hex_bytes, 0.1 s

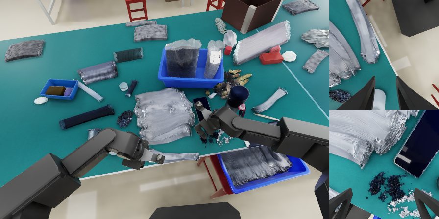R 159 708 347, -18 95 25, 76 -3 65, 95. L -116 652 182, 11 99 3, -29 6 -95, 32. Base. Camera 795, -4 85 53, 100 4 0

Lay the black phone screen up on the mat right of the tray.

8A88AE8547A780392F07C8128268077EC80A80CADB800800800
